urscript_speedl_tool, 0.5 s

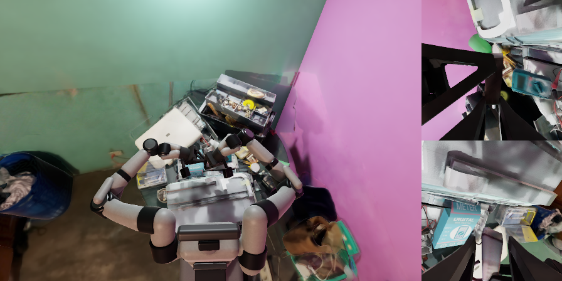R -17 987 475, -47 87 -14, -73 -47 -49, 32. L -42 978 507, 81 59 1, -59 81 8, 12. Camera 1247, -1 85 53, 100 1 0

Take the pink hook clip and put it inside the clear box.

speedl(in_tool([0.001, -0.024, -0.093, 0.01, -0.02, 0.19]), a=5) # right
rq_move(159) # right
speedl(in_tool([0.000, 0.002, -0.031, 0.00, 0.00, 0.00]), a=5) # left
rq_move(239) # left
